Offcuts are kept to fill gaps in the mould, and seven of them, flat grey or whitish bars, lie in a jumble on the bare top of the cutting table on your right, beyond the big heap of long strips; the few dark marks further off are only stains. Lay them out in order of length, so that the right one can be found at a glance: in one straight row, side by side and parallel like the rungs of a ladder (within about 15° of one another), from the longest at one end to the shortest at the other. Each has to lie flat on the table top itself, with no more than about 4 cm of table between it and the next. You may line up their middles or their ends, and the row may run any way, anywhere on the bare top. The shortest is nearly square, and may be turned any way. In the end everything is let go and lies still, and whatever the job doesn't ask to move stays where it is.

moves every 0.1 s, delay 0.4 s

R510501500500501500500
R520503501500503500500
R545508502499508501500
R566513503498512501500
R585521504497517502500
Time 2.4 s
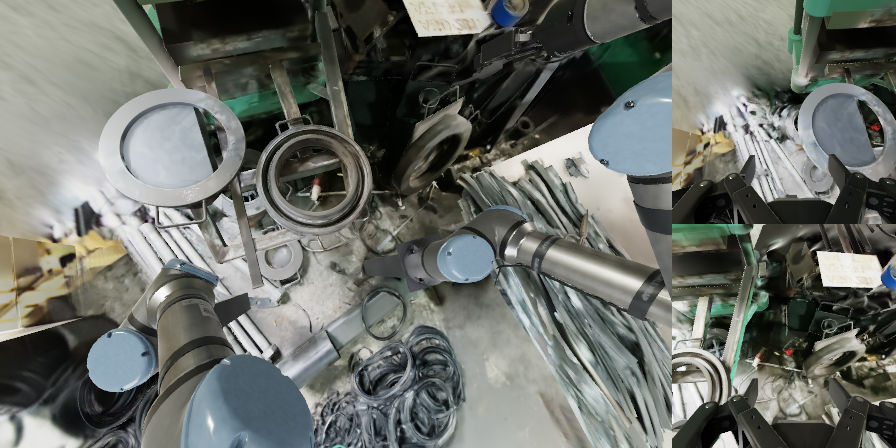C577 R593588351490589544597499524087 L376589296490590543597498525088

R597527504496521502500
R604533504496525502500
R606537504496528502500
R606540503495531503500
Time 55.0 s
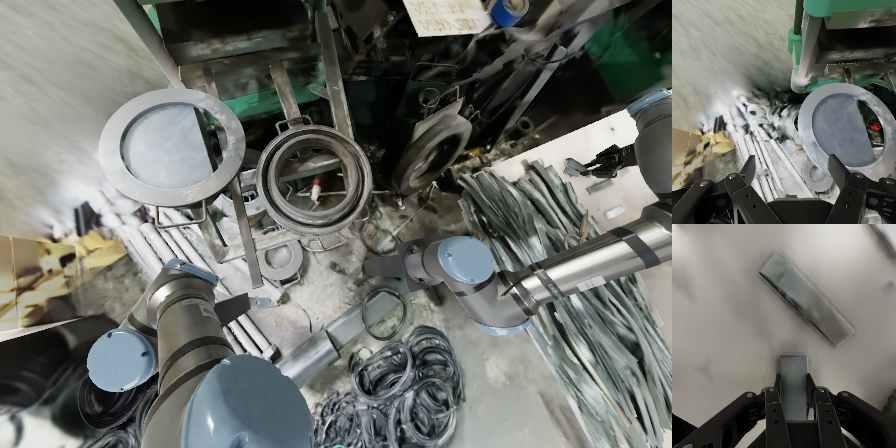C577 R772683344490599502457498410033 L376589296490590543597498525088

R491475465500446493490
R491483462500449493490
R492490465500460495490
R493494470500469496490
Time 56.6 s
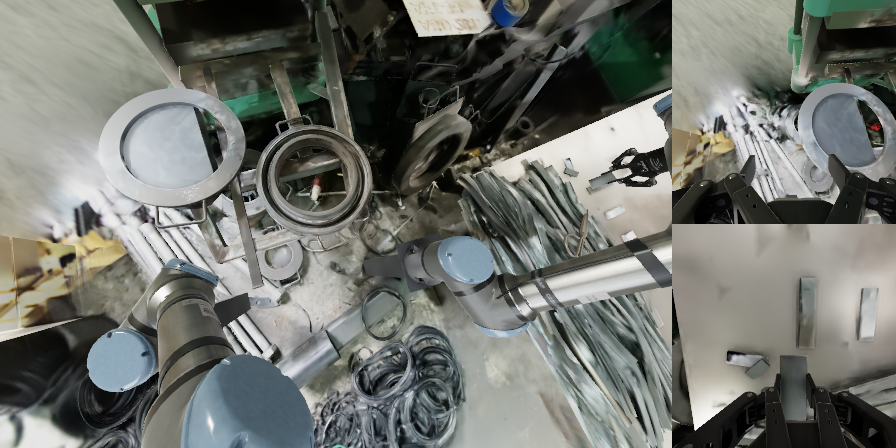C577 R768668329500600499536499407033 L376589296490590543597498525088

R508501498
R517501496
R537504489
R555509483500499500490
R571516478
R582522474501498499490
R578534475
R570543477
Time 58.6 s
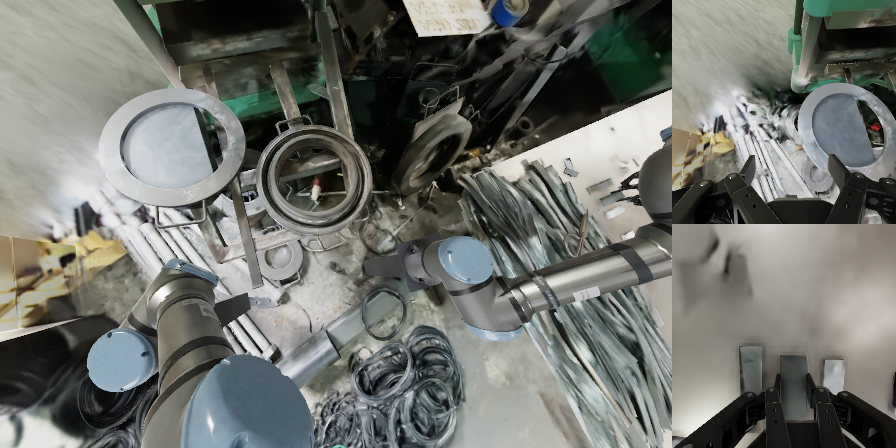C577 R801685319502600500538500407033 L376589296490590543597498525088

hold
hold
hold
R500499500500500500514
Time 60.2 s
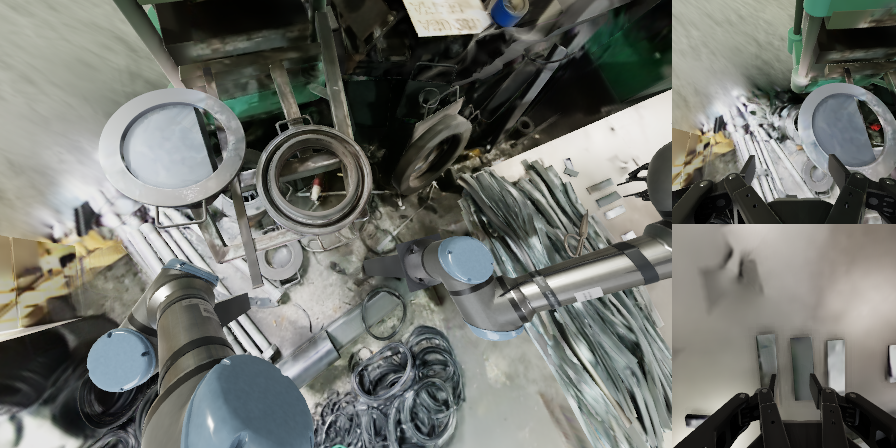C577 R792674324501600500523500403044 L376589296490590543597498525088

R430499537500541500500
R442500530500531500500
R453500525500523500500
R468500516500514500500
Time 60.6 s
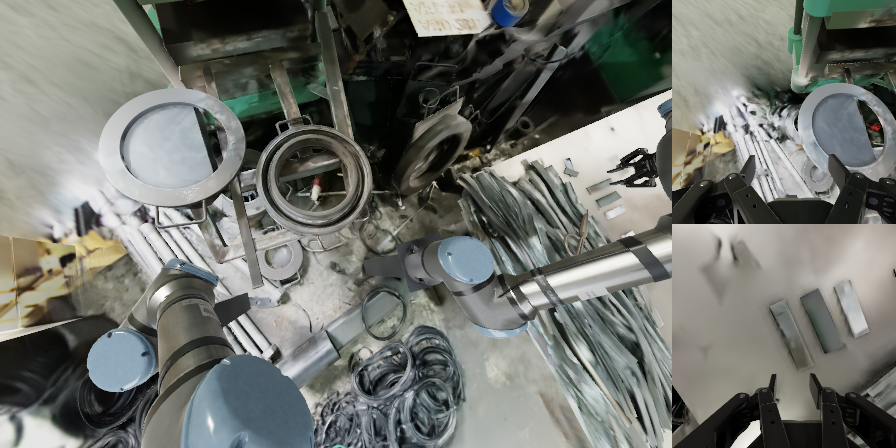C577 R773672335500600500479500402044 L376589296490590543597498525088

R481499510500508500500
R489499506500504500500
R495498503
R497498502
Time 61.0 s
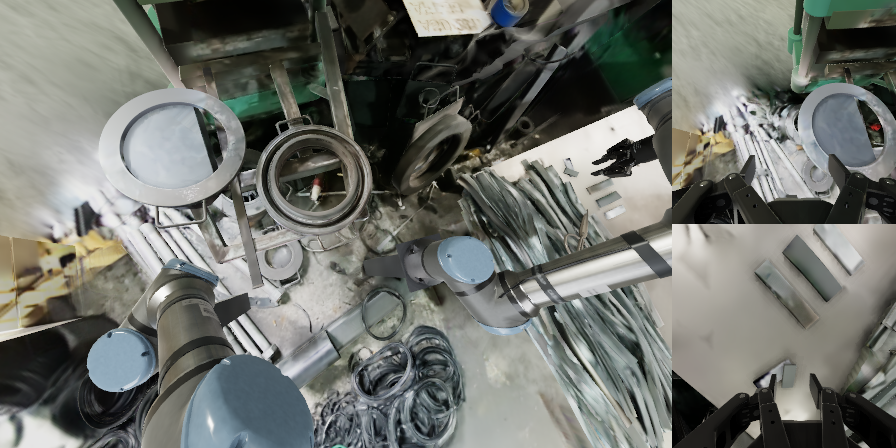C577 R761672340500600499460499409044 L376589296490590543597498525088

R499498501
R499498501
hold
hold
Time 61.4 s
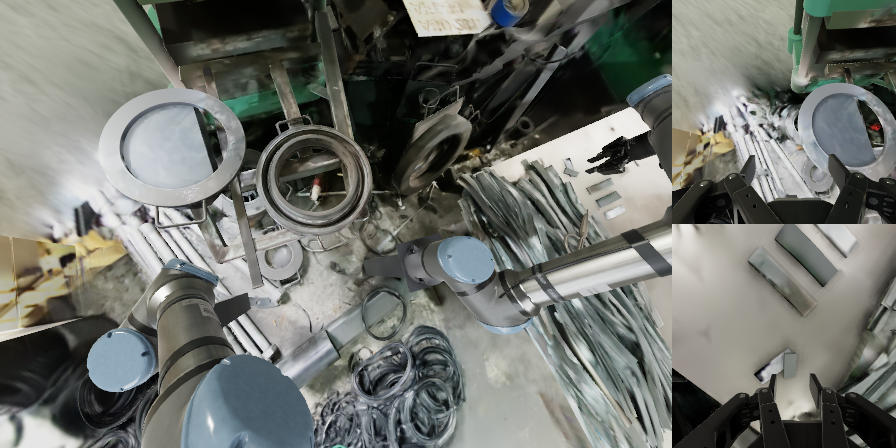C577 R759672342500600499456499410044 L376589296490590543597498525088

hold
hold
hold
hold
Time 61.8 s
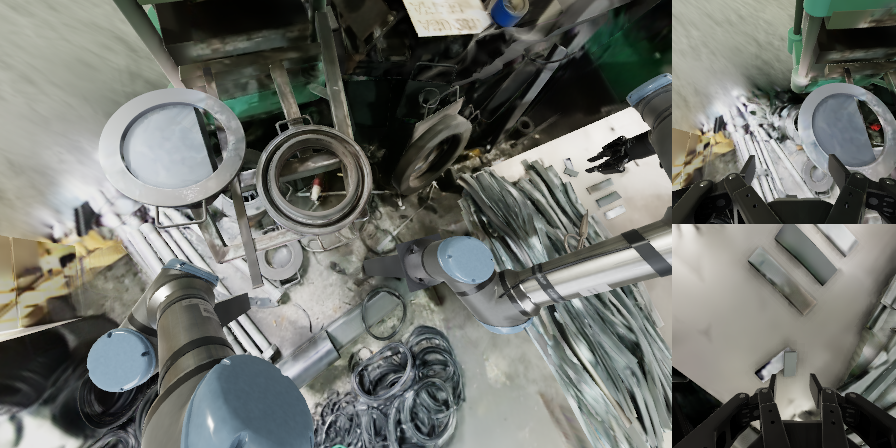C577 R759671342500600499456499410044 L376589296490590543597498525088

R498506499501500496487
R496511499502501491487
R497520498505501481487
R498528499507501473490
R501532499507501474500
R503533500506500478500
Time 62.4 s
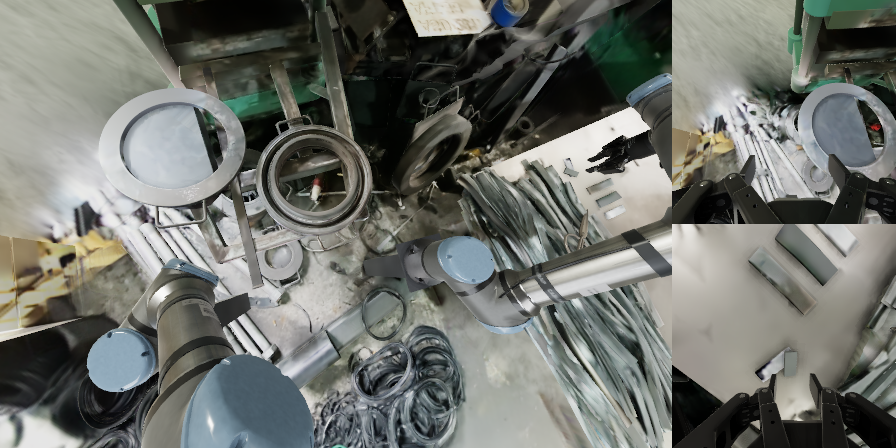C577 R758672342501600500456500410044 L376589296490590543597498525088

R504527500504500485500
R504523500503500491500
R503517500501500496500
R502512499
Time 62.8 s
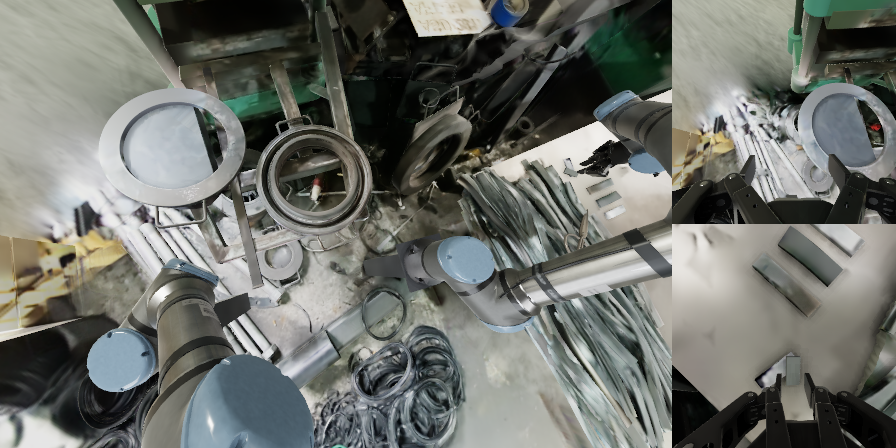C577 R758679342521598505457514411031 L376589296490590543597498525088

R501508499
R500505499
R500504499
R500503499
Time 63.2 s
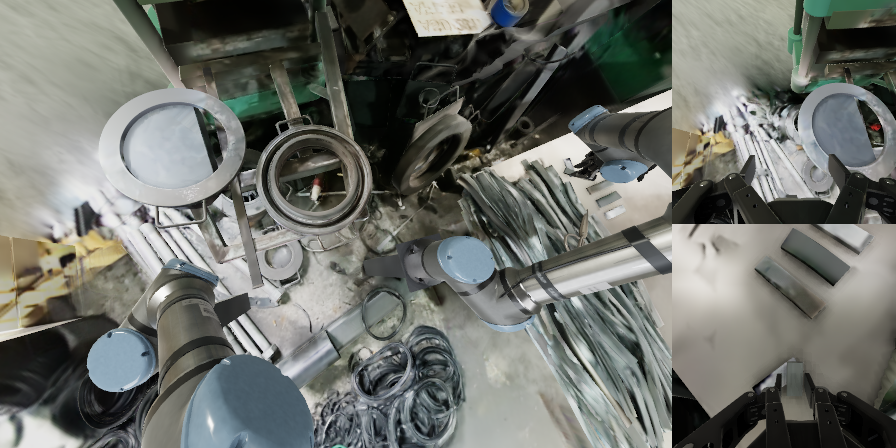C577 R759683342528596507459519411031 L376589296490590543597498525088

hold
hold
hold
hold
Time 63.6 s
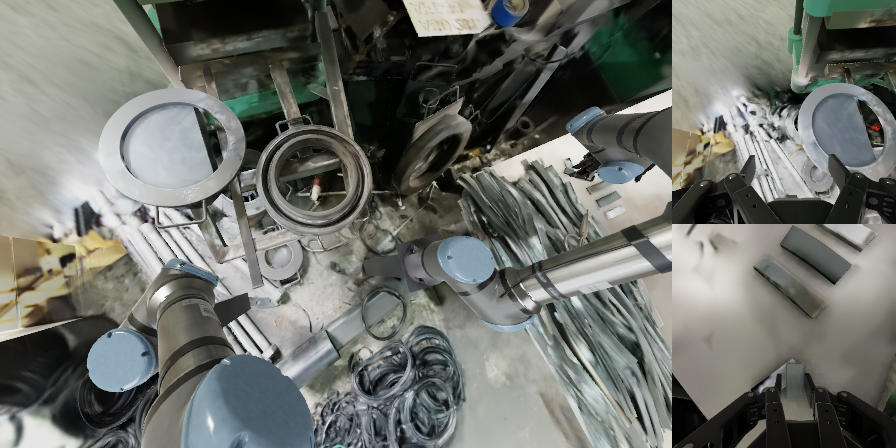C577 R759685342528596507459519411031 L376589296490590543597498525088

hold
R500499500500500500468
R501500500500500500468
R500500500500500500468
hold
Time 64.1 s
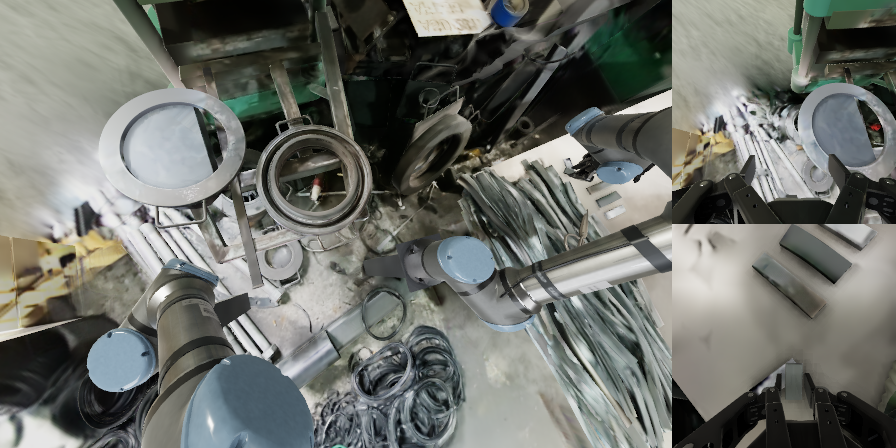C577 R759685342528596507459519411031 L376589296490590543597498525088

R500494501500500500479
R500487501500500500479
R501476500499493502479
R502465499497485504490
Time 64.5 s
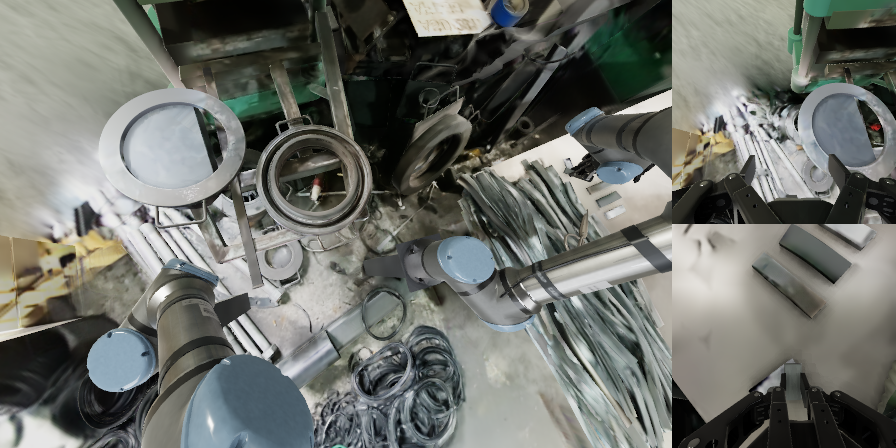C577 R759685342528596507459519411021 L376589296490590543597498525088

R505459493494472508490
R508457488491461511490
R513462481489452514490
R517467475488447516490
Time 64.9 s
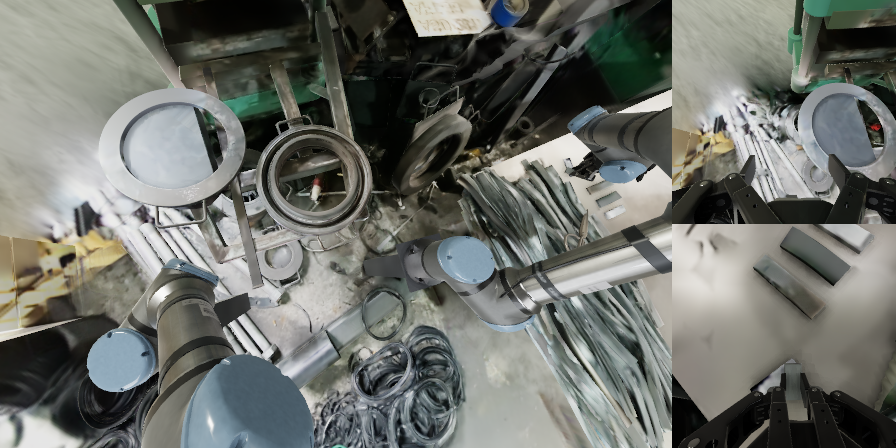C577 R759682342527596507461517410021 L376589296490590543597498525088

R520474471489449515490
R520482469490453514490
R518488472492463511490
R516492476494472509490
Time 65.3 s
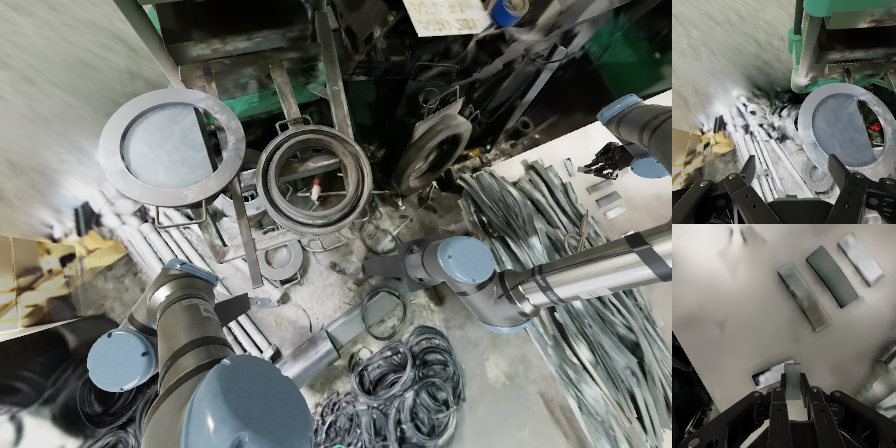C577 R763671338513599505497506400021 L376589296490590543597498525088

R511495484496482506490
R507498490498490504490
R503499495499495502490
R501500498
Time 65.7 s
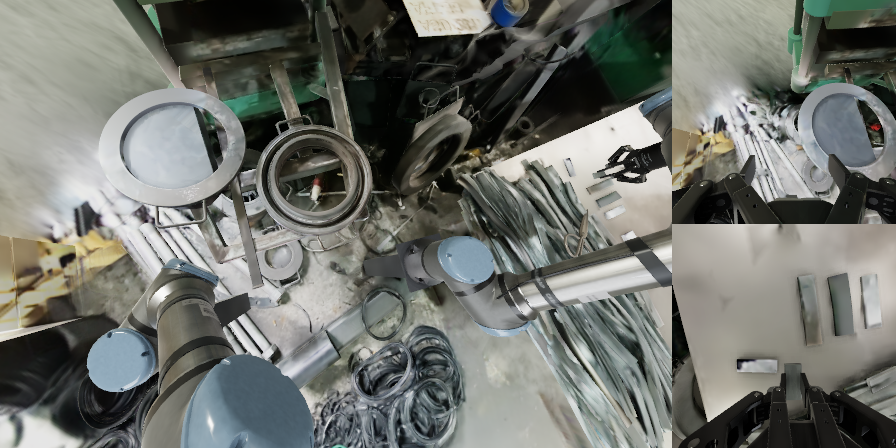C577 R767668332503600501528500404020 L376589296490590543597498525088

hold
hold
hold
R506500493
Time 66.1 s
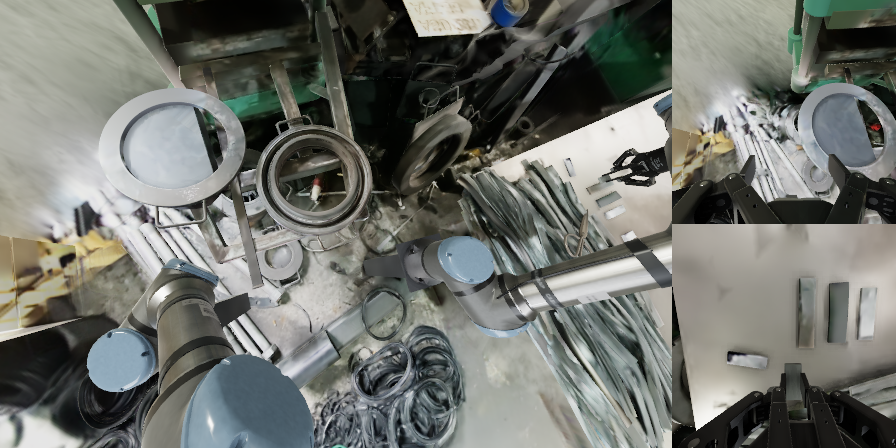C577 R768667329500600499536499407020 L376589296490590543597498525088

R511500486
R525500468
R537500452
R549501437
R557501427501501499490
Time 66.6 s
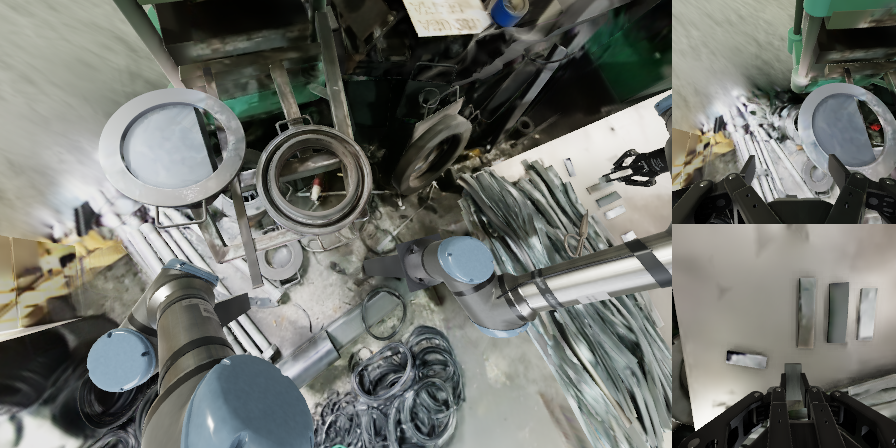C577 R770667328500600499536499407020 L376589296490590543597498525088

R561503421
R563504418
R564507416501501498490
R564509415
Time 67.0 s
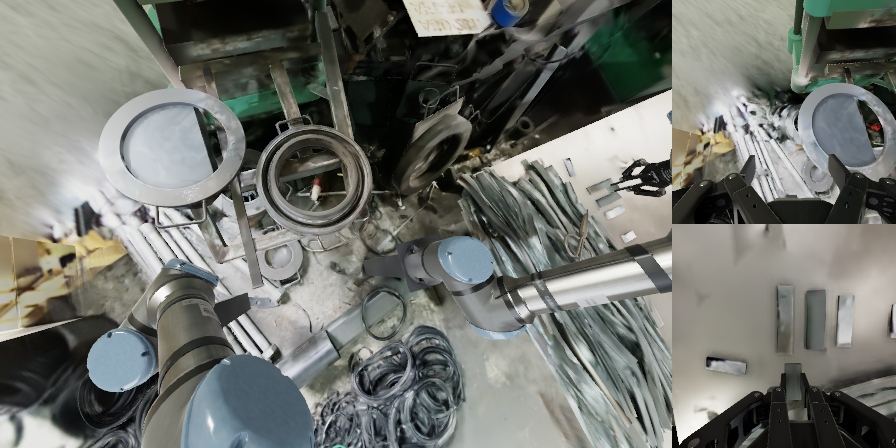C577 R778667316500600499536499407020 L376589296490590543597498525088

R564515415
R564519416
R558529424
R552537431
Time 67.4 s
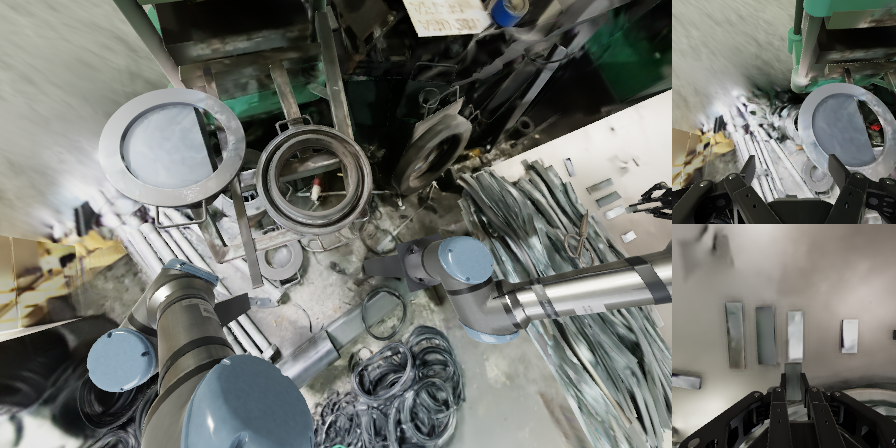C577 R794669297501600500536500407020 L376589296490590543597498525088

R539541448
R527542463
R516535478
R509528488
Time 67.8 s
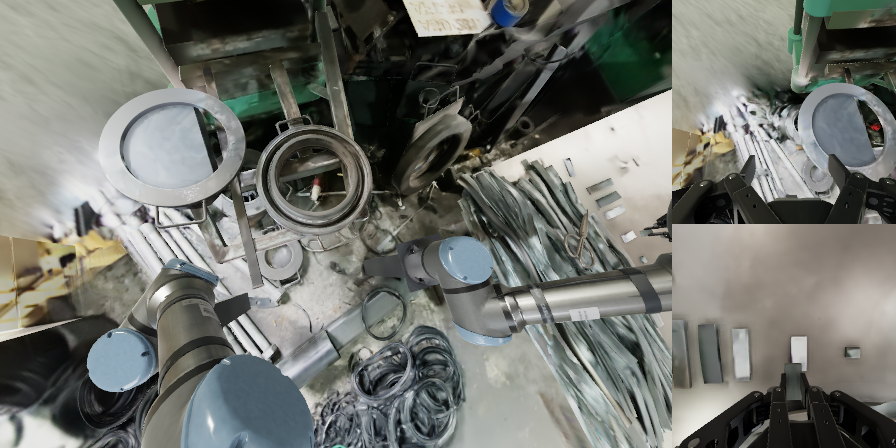C577 R809674277502600501535500406020 L376589296490590543597498525088

R505518494
R502511497
R501506499
R501503500
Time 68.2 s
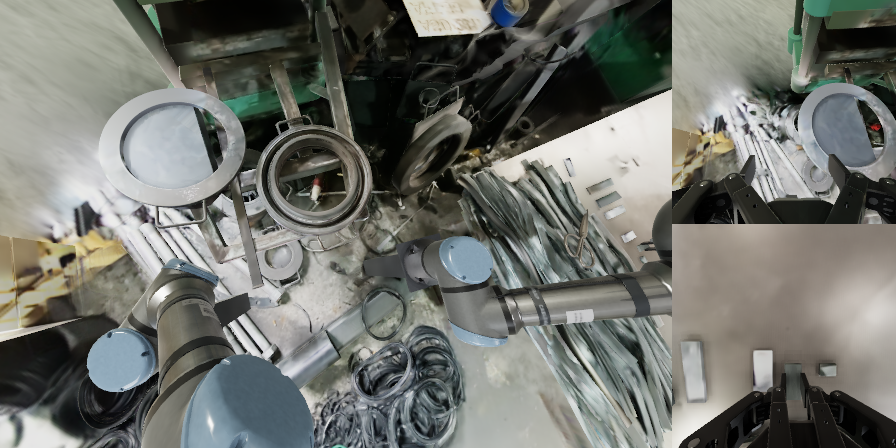C577 R815684269502600501535500406020 L376589296490590543597498525088

hold
hold
hold
hold
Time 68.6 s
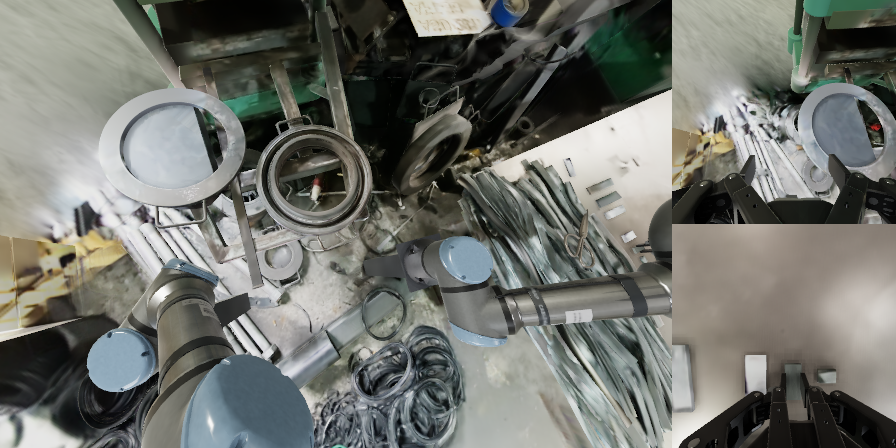C577 R815686268502600501535500406020 L376589296490590543597498525088

R500500500500501500514
R500500500500501500512
R499493500500501500512
R499486500500500500512
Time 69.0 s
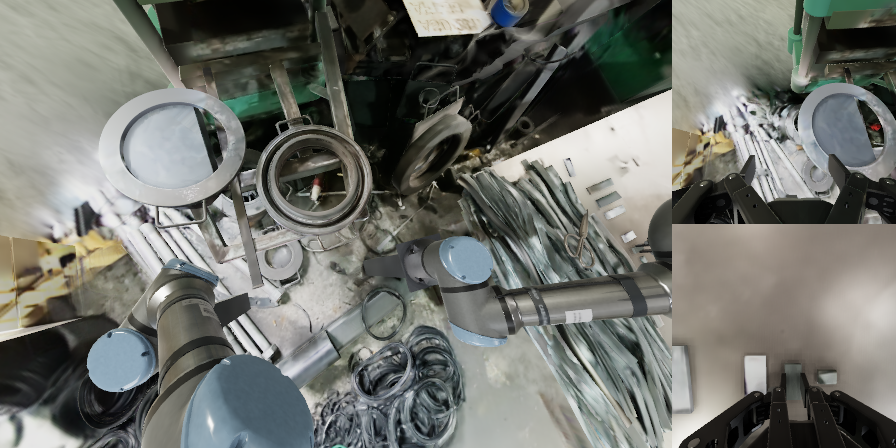C577 R816686268502600501535500406020 L376589296490590543597498525088

R492472511500497500506
R485459521500494500500
R473458541500486500500
R462463556500479500500
